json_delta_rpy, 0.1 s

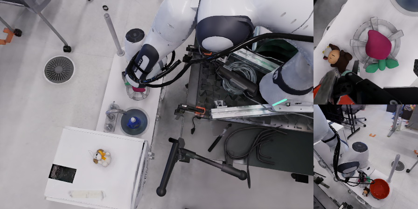R 580 -12 139, 3 10 -99, 75 65 9, 84. Camera 396 396 1221, 6 -26 -96, -98 -21 0

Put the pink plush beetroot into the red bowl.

{"arm": {"rotation": {"roll": 0.1, "pitch": 0.2, "yaw": 0.0}}}
